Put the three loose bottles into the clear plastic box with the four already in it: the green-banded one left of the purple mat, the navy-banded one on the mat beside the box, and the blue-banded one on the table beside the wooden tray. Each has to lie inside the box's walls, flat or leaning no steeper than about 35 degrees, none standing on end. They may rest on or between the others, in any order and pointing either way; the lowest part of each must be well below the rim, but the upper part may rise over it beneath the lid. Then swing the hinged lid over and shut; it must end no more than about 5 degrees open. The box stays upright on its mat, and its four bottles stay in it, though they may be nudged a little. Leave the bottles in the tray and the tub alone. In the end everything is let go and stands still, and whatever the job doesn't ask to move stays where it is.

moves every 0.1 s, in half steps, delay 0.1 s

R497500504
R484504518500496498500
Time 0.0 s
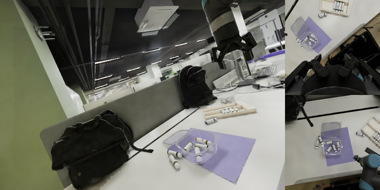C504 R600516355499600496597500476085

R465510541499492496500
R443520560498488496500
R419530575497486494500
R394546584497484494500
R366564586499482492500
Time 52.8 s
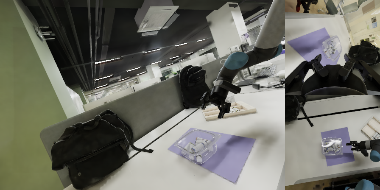C504 R572567382424558471437424516085

hold
hold
hold
hold
hold
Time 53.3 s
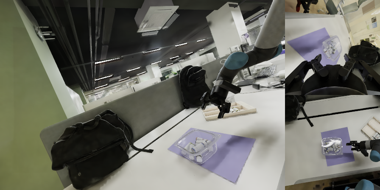C504 R572567382424558471437424516085

done
